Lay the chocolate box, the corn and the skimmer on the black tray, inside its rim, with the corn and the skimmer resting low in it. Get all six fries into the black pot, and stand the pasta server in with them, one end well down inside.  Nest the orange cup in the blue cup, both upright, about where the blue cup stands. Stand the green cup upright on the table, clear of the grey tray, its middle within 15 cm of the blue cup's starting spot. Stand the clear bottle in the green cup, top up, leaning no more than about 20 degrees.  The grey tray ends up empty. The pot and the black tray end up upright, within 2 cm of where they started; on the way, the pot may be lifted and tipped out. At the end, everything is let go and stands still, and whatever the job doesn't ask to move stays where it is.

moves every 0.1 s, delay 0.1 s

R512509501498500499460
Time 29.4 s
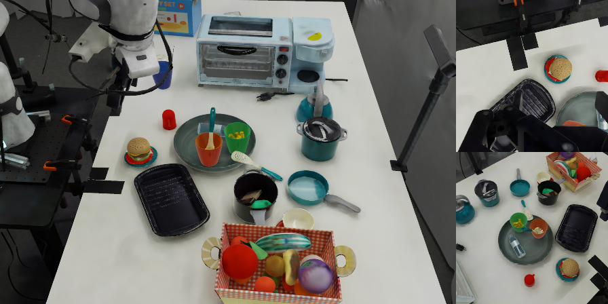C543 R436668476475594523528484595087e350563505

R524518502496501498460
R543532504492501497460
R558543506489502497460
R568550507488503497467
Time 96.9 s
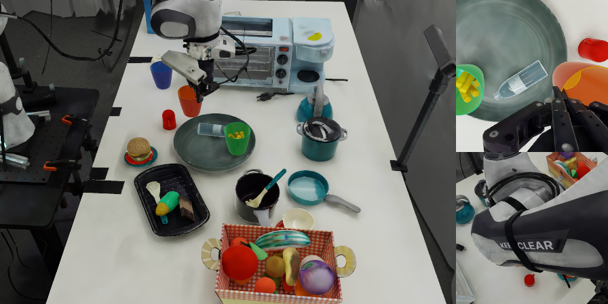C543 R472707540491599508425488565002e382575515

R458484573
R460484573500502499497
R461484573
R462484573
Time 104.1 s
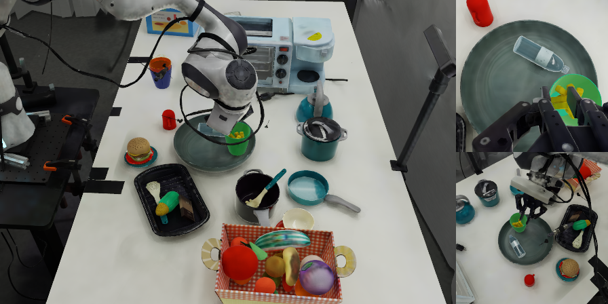C543 R497714509490584553594491532027e403597500

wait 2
R499507500
R499515500
R499525501
R500532501
R503532500
R505528499499499497500
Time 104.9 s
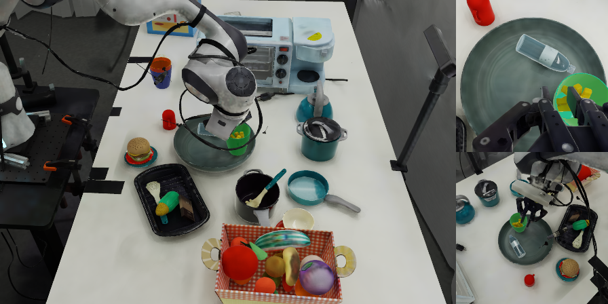C543 R495720510488584554595493532027e404599500

R507518499499499496500
R507509499499499496500
R507504499499499496500
R506502499499499496500
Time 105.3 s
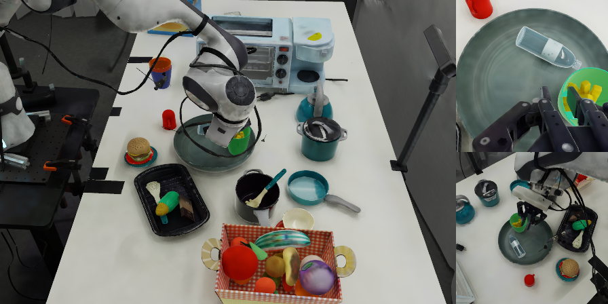C543 R495724510488584553595493531027e406602500

R505503499499499496500
R504503499499499497500
R503503500500499497472
R501503501500499498472
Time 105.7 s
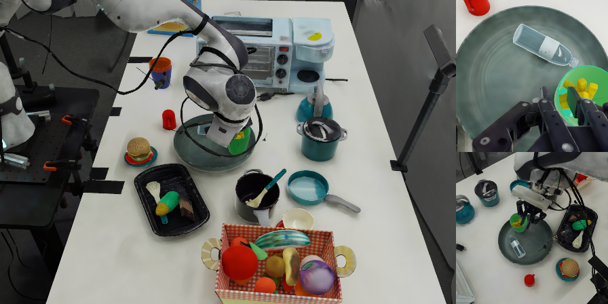C543 R496724509490585553594491532025e406602500

R500502501500499499475
R498501501500500500484
R498500500500500500493
R498500500500500500495
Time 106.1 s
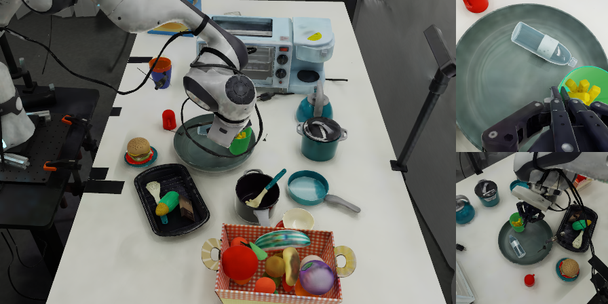C543 R497724509491585552594490533005e406602500

R498500500500500500495
R498500500500500500495
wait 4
R498491500
R498481500
R499471500
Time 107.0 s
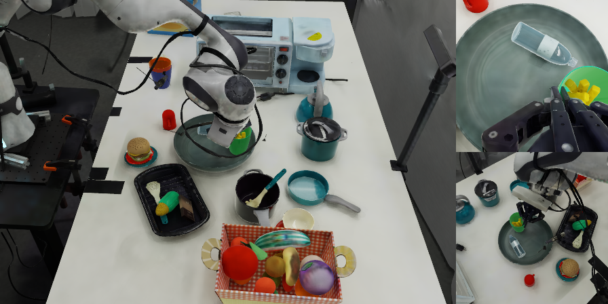C543 R497724510491585553594490533005e405601500

R499461500
R497461500
R494465500
R493475499500501504495
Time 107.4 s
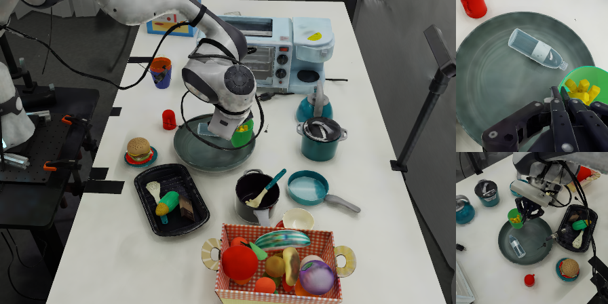C543 R498716510493585553594487533005e403598500

R492485499500501504495
R493491498500501504495
R493493497500500504495
R494492497500500504495
